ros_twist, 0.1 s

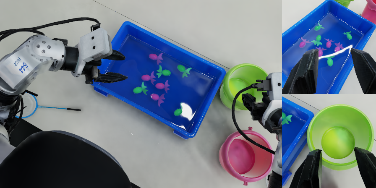R 359 -213 131, 53 36 -77, 50 -86 -7, 43. L 274 83 182, 42 -73 -54, -83 -55 11, 43. Camera 111 -44 744, 22 11 -97, 44 -90 0

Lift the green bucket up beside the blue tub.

right_twist: {linear: {x: 0.054, y: -0.029, z: -0.005}, angular: {x: -0.07, y: 0.05, z: -0.14}}
right_gripper: {position: 0.042}
left_twist: {linear: {x: 0.037, y: 0.009, z: 0.018}, angular: {x: 0.05, y: -0.07, z: 0.17}}
left_gripper: {position: 0.043}
